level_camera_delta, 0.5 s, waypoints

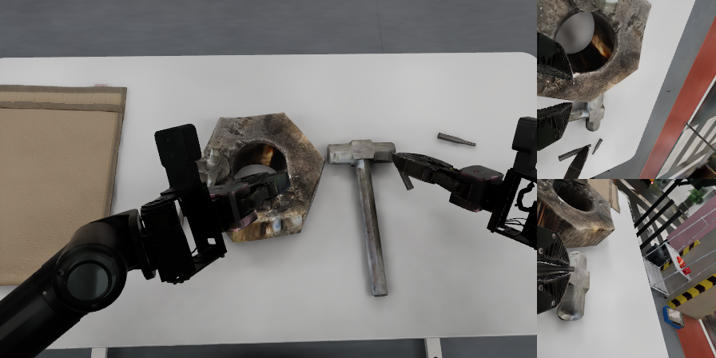R 248 770 395, -67 44 59, 72 57 40, 9. L 24 718 334, 52 59 62, 81 -57 -14, 28. Camera 864, 2 91 42, 100 -2 0

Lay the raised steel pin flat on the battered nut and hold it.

R448455539485538533491 L565493553494502467501
